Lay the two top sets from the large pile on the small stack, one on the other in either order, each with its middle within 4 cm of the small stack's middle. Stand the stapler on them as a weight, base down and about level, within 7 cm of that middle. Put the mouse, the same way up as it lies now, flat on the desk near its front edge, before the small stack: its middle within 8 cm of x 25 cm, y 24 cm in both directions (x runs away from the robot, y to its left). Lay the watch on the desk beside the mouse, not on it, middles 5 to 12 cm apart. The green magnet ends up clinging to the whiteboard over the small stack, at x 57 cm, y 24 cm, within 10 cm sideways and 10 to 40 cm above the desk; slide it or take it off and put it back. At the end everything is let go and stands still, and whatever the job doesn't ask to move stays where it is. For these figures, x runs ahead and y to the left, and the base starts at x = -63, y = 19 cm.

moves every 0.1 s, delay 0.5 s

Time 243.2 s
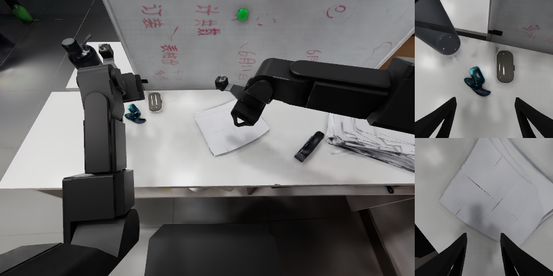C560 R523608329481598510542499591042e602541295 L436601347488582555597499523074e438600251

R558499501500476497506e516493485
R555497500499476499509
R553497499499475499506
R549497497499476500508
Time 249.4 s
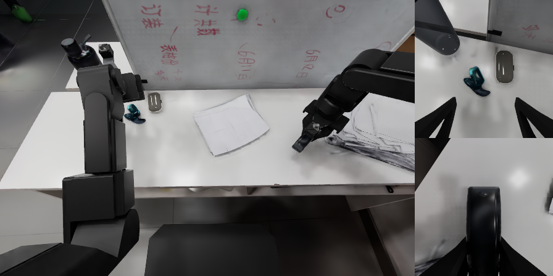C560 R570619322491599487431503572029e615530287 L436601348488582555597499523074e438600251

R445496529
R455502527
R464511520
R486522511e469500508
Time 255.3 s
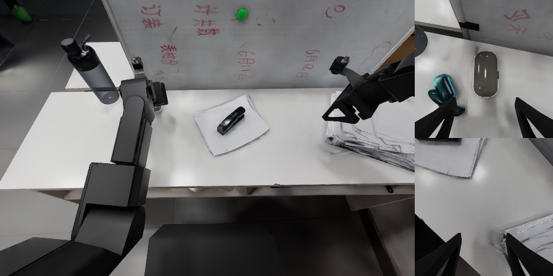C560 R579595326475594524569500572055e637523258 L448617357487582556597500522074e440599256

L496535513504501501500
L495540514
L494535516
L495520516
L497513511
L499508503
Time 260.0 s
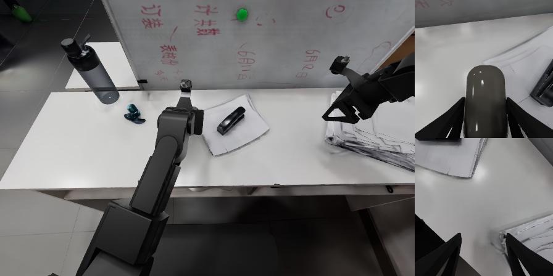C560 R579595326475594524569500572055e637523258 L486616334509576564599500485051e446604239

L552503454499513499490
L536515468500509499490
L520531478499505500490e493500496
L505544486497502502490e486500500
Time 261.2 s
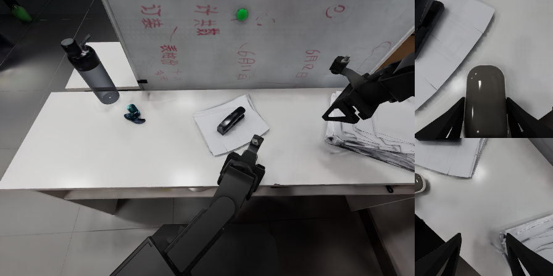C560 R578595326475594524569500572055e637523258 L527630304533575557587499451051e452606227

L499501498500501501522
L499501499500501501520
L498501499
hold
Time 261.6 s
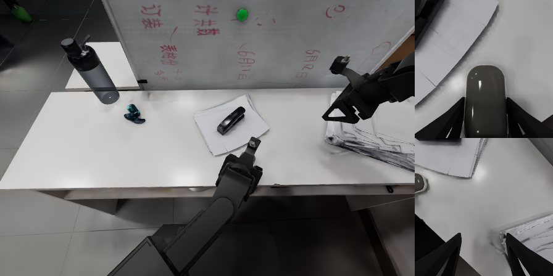C560 R578595326475594524569500572055e637523258 L526632303532576557588499452051e451606228

hold
hold
hold
hold
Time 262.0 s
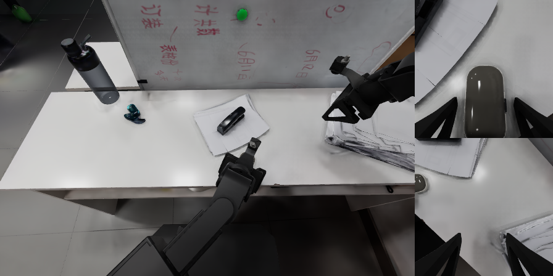C560 R578595326475594524569500572055e637523258 L526633303532576557588499452072e451606228

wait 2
L500494500
L500488500
L499471503501499499500
L497458505502498498500
L482458515504492497500e493499510
L466467522503487498500e487499509
L447480527502483500494
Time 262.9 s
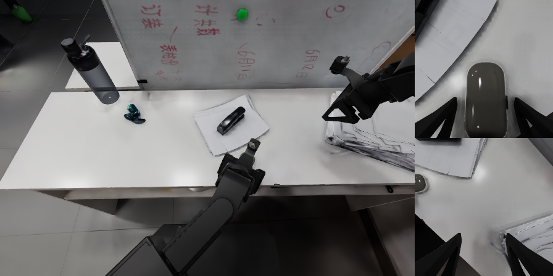C560 R578595326475594524569500572055e637523258 L525633302531578555588500452072e450606228

L437487531502479499494
L433490532502478499493
L434490532501478500500
L434488533501478500495
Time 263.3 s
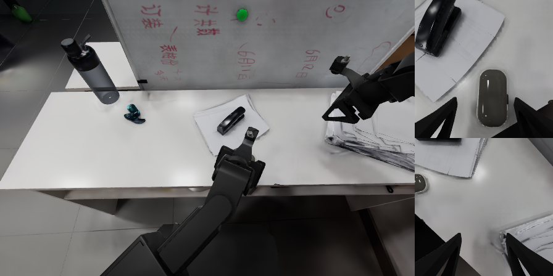C560 R578595326475594524569500572055e637523258 L521621304527578557591499458072e449605230

L435487533502478500500
L433489532502478500495
L434492531501478500500
L433495531500478500495
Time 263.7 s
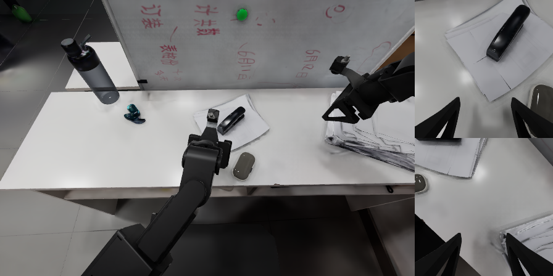C560 R578595326475594524569500572055e637523258 L497618315511577562599500484064e443605231

L433496530499478501500
L434498529499479501495
L435499530500479501500e499494523
L450511526499485500500e502496518
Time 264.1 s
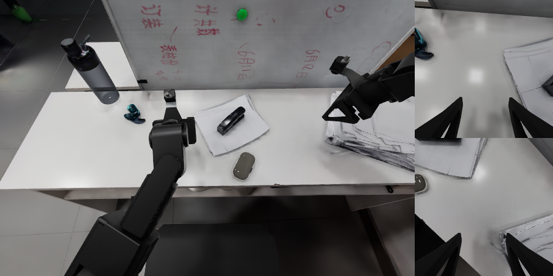C560 R579595326475594524569500572055e637523258 L472613327492576564599499514057e439604236

L466523523498491499500
L485527514497496499500
L490522509497498500500
L496512504
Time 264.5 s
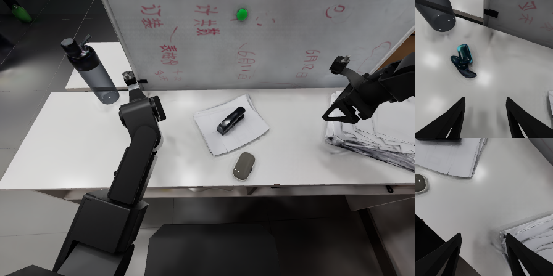C560 R579595326475594524569500572055e637523258 L446610339474576560591499541051e435602244

L498506501
L500502500
L500502500
L499502500
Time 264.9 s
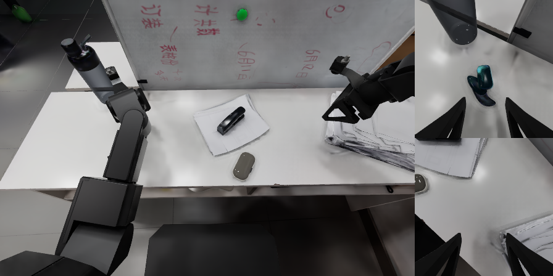C560 R579595326475594524569500572055e637523258 L434616348467575557586500551050e435600249

L499502500
L500502500
hold
hold
L502501500
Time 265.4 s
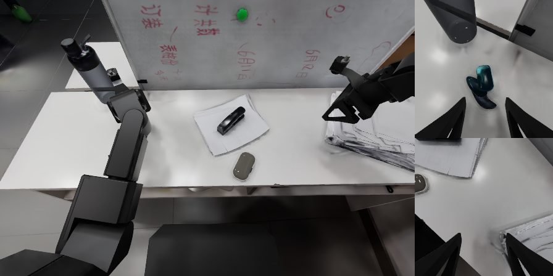C560 R579595326475594524569500572055e637523258 L433617348467576556586500551050e435600250

hold
hold
hold
hold
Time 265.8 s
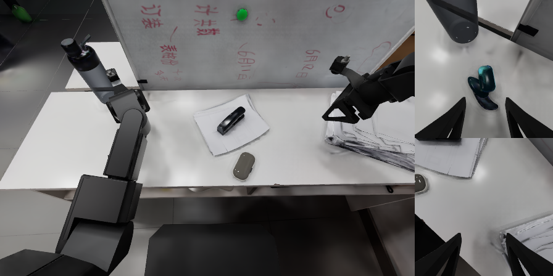C560 R579595326475594524569500572055e637523258 L433618348466576555586500552050e435600250

L500504503500497499500
L499508506500495500500
L497517514500493500500
L494525518499491500500
L491530516497494499500
L490529514497498499500
L488521507
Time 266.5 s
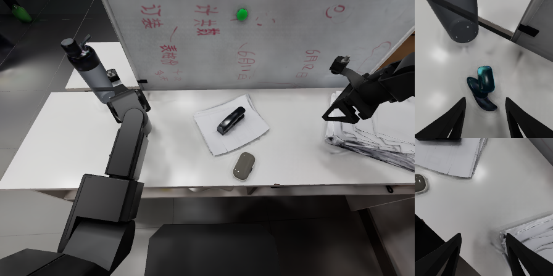C560 R579595326475594524569500572055e637523258 L433619349466576555584499554050e436600251

L491514504
L495506502
L496502500
L497500499
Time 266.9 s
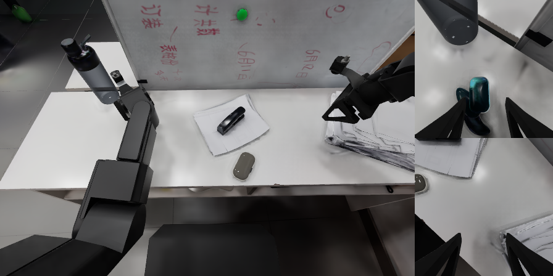C560 R579595326475594524569500572055e637523258 L431626357462576553579498561050e441598257

L497500500
L496500500
L497500499
L497500499
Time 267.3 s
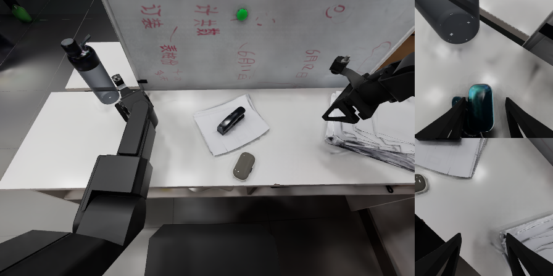C560 R579595326475594524569500572055e637523258 L429631358462577551579499561050e441597260

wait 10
L500500500500500500460
L500500500500500500460
L500500500500500500466
L500500500500500500474
L500500500500500500474
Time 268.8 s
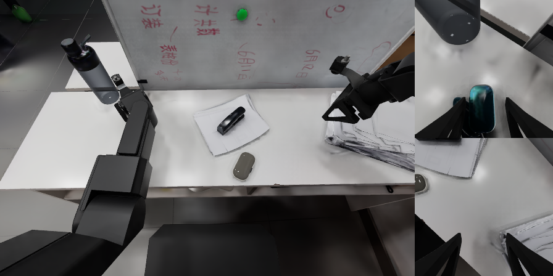C560 R579595326475594524569500572055e637523258 L428631358461577551579499561050e441597260

L500500500500500500474
hold
hold
hold
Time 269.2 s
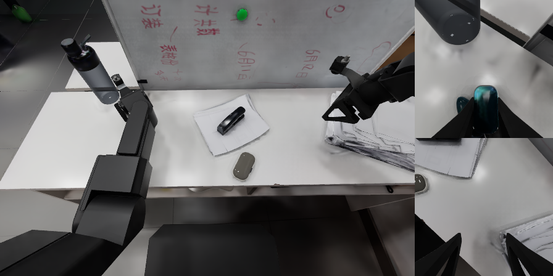C560 R579595326475594524569500572055e637523258 L428631358461577551579499561027e440597260

hold
L502494498
L503488496
L507475491501502501490
L511465485502504501490
L522470479503513501490
L531478477503521501490
L537490470502526501490
L540494469502529500490
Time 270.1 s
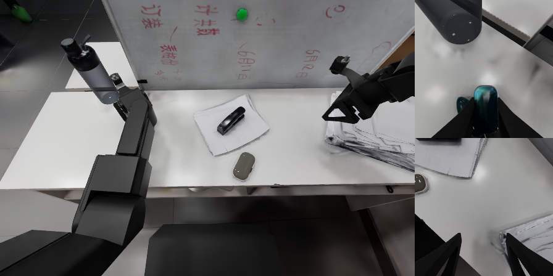C560 R579595326475594524569500572055e637523258 L429629357462578549579499562027e440597258

L541494469502531500490
L540493469502531501490
L539494469502530501490
L541496468501530500490
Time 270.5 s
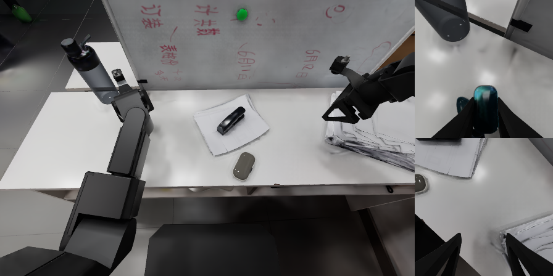C560 R579595326475594524569500572055e637523258 L437620349472577557590500544027e435600250

L541497468501531500490
L541497468501531501490
L540498467501530501490
L542498466500531500490
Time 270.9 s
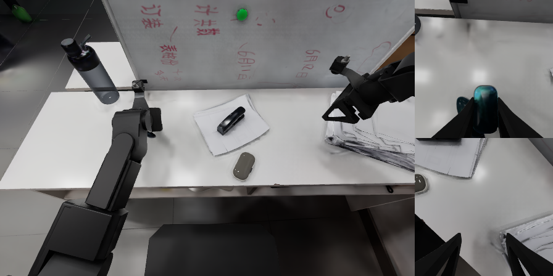C560 R579595326475594524569500572055e637523258 L453619338499577564600499502027e425600237

L540499466500531500490
L540499468501531500490
L539496472502530500490
L540494474502530500490
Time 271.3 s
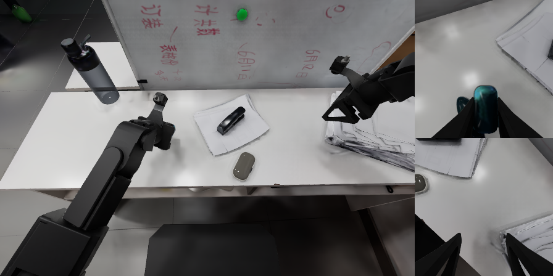C560 R579595326475594524569500572055e637523258 L469619326526577559591500459027e414597233

L540497473501530501490
L539498473500530501490
L534506477500526500490
L530513481500522500490
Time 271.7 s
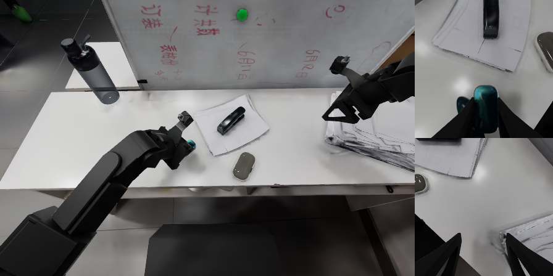C560 R579595326475594524569500572055e637523258 L485620312549577541564499423027e408593236

L520526488499513501490
L512534497499504500490
L503530499
L502521497
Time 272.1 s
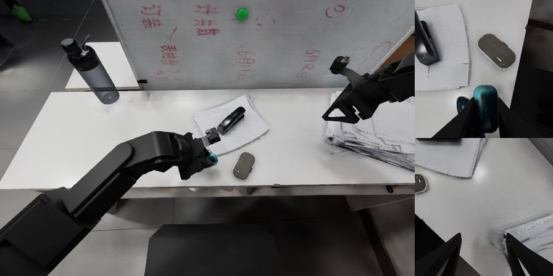C560 R579595326475594524569500572055e637523258 L501618300563576517526501403027e408590246

L505511495
L506506493
L507504493
L507503493
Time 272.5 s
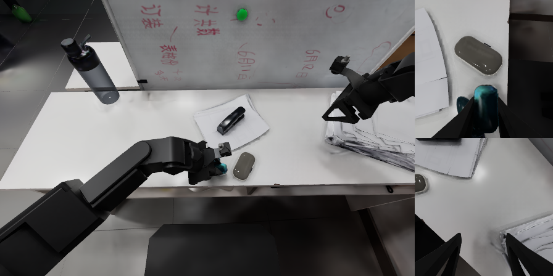C560 R579595326475594524569500572055e637523258 L506626297565576509511502401027e410590252

L507503493499501500518
L506503493499501500518
L505502495499501500516
L502501498
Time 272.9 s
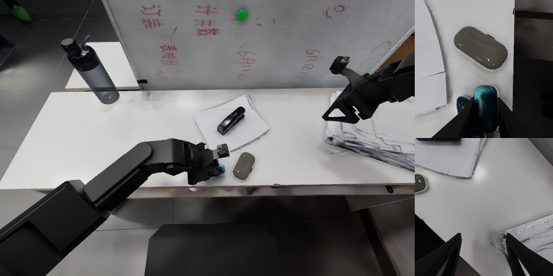C560 R579595326475594524569500572055e637523258 L505630298564576509512501401027e411590252

hold
hold
hold
hold
hold
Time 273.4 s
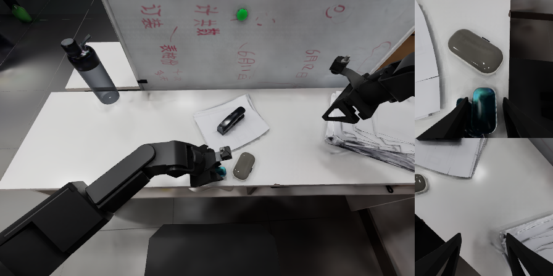C560 R579595326475594524569500572055e637523258 L507630296564576507511500401043e412591251

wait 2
L499494500
L498487500
L496470501
L493455502503500498500
L478446504505500498500
L463443505505500499500
L452446506506500501500
L450448503505500500500
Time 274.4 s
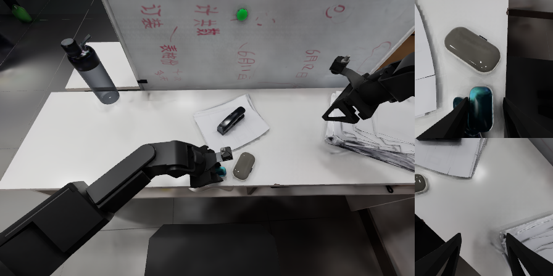C560 R579595326475594524569500572055e637523258 L507629295563577504510497401043e411590251

L462461503505500500500
L473472504505500501500
L489483503504500500500
L496488504504500500500
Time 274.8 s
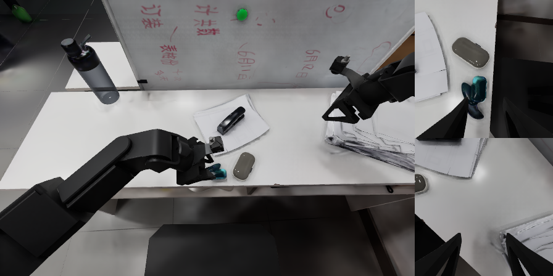C560 R579595326475594524569500572055e637523258 L498612292564576503510496401043e403585250

L496492505503500500500
L497493505
L496493505
L496493505
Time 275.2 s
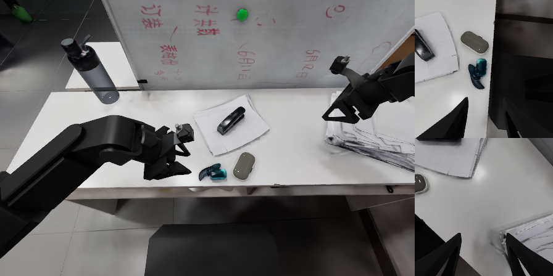C560 R579595326475594524569500572055e637523258 L486601291564576504510497401043e391577249

L497494503
L500496501
hold
hold
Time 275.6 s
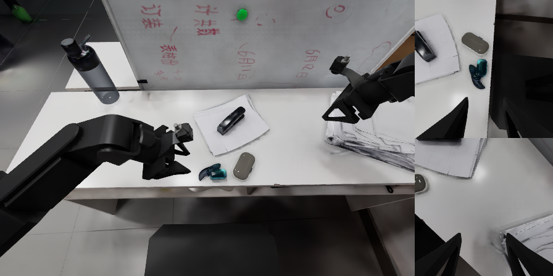C560 R579595326475594524569500572055e637523258 L486600292564576505510498401043e391576248

hold
hold
hold
hold
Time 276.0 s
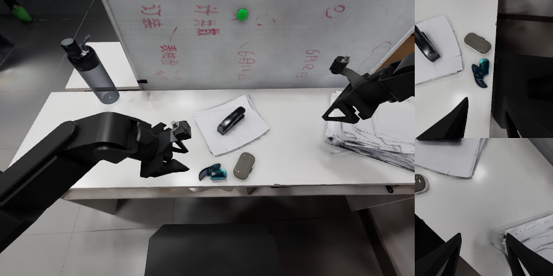C560 R579595326475594524569500572055e637523258 L485599293564577506510500401043e390575249

hold
hold
hold
hold
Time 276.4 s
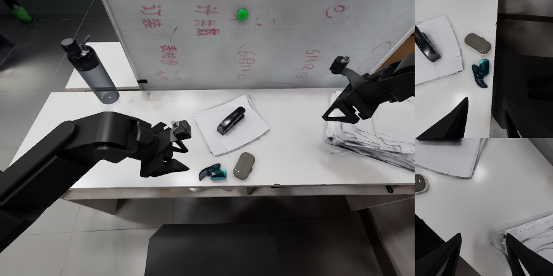C560 R579595326475594524569500572055e637523258 L485599293564577507510500400043e390575249

hold
hold
hold
hold
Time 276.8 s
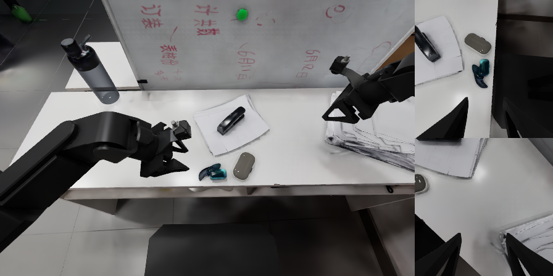C560 R579595326475594524569500572055e637523258 L485598293564576507510500400043e390575249

hold
hold
hold
hold
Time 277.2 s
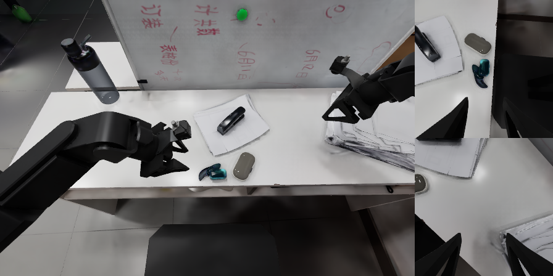C560 R579595326475594524569500572055e637523258 L485598293564576507510500400043e390575249

done
